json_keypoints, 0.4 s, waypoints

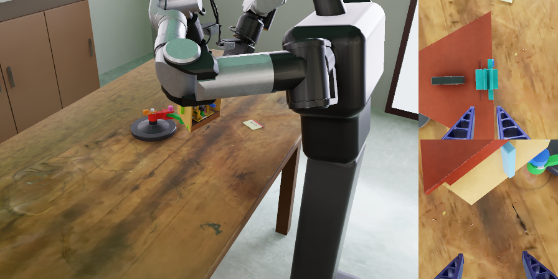R 361 -129 174, 14 54 -83, 95 -31 -4, 52. L 361 47 266, -4 -49 -87, -97 21 -7, 21. Camera -241 1130 788, 40 -76 -51, -88 -47 0
{"right": {"points": [343.3, -194.6, 272.9, 326.4, -118.1, 175.2, 394.7, -140.5, 172.3]}, "left": {"points": [366.2, 105.8, 370.8, 341.2, 51.3, 264.8, 381.3, 42.5, 267.9]}}

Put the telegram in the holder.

{"right": {"points": [315.5, -204.5, 255.2, 290.1, -143.5, 147.4, 364.3, -172.3, 143.1]}, "left": {"points": [366.1, 105.7, 371.0, 341.0, 51.3, 264.9, 381.5, 42.4, 268.0]}}
